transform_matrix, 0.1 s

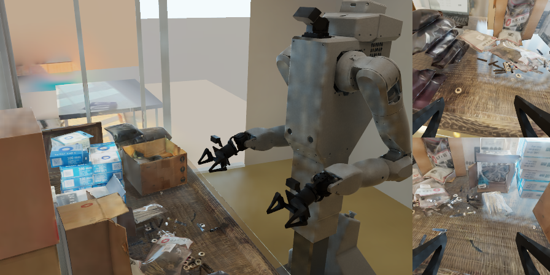R 441 -240 190, 93 1 -36, 1 -100 -1, 89. L 444 234 185, 93 -3 -36, -2 -100 3, 89. Base. Head -24 52. Camera 1214 1038 867, -49 -80 -34, -85 52 0
right matrix: 0.357 0.008 0.934 0.441 -0.010 -1.000 0.013 -0.240 0.934 -0.014 -0.357 0.190; gripper: 0.089
left matrix: 0.360 -0.018 0.933 0.444 0.020 -0.999 -0.027 0.234 0.933 0.028 -0.360 0.185; gripper: 0.089
base: 0.000 0.000 0.000
head: -0.424 0.916

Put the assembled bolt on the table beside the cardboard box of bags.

right matrix: 0.356 0.008 0.935 0.441 -0.010 -1.000 0.012 -0.240 0.935 -0.014 -0.355 0.190
left matrix: 0.358 -0.018 0.934 0.444 0.020 -0.999 -0.027 0.234 0.934 0.028 -0.357 0.186
base: 0.008 0.005 0.006
